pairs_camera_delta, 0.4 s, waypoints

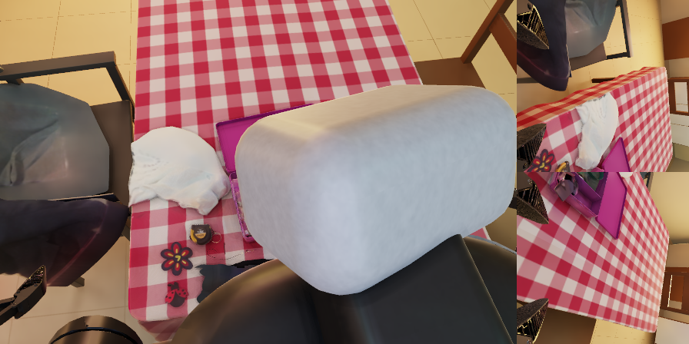R 469 -10 753, -45 -33 83, 84 -48 27, 92. L -415 155 659, 12 -44 89, 99 14 -6, 92. Camera 861, 0 -47 -88

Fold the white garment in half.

L: position x=+5 y=-9 z=+16 rotation rx=-0.6 ry=+2.7 rz=-1.5 grip=-5
